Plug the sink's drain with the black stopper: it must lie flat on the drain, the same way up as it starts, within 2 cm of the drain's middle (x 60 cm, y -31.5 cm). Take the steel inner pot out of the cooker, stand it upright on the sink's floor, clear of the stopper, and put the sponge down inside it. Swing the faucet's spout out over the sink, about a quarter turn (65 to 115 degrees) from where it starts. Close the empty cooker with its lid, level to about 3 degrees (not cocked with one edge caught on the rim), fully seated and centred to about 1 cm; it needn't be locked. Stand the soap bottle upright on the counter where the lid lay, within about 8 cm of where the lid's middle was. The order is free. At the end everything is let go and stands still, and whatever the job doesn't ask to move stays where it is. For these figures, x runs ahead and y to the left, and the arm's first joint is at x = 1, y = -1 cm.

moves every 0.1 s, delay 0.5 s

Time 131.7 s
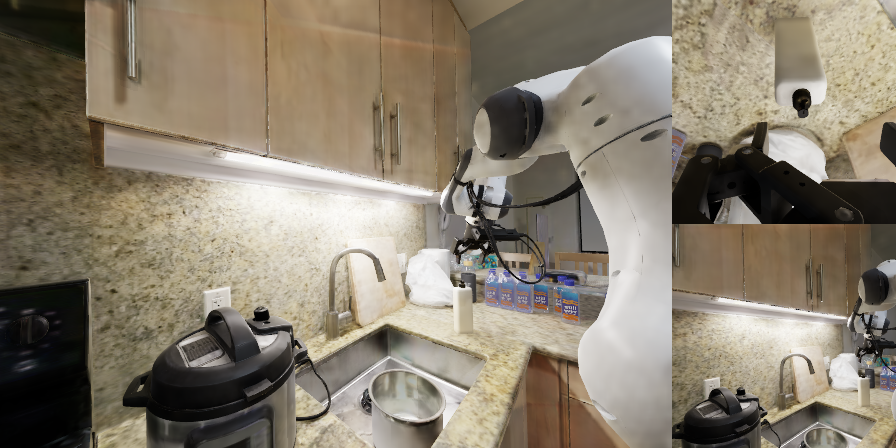C500 R627541472500590543400500501080e586463334

hold
hold
hold
hold
hold
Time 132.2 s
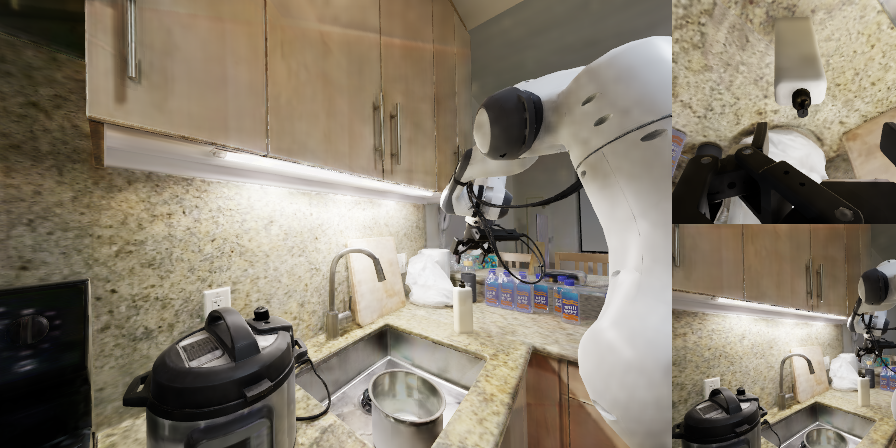C500 R627541472500590543400500501080e586463334

hold
hold
hold
hold
hold
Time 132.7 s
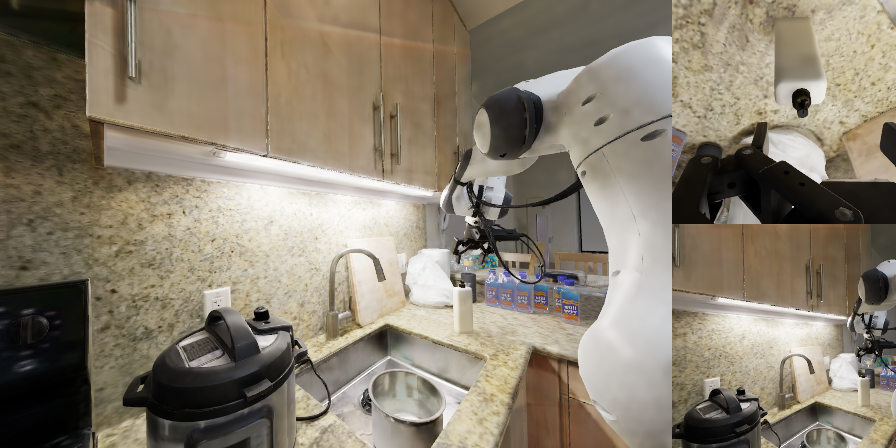C500 R627541472500590543400500501080e586463334

hold
hold
hold
hold
hold
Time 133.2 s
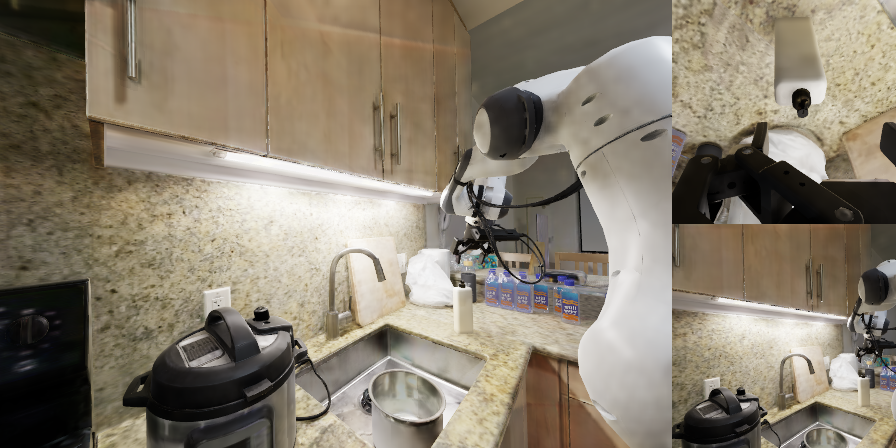C500 R627541472500590543400500501080e586463334

done
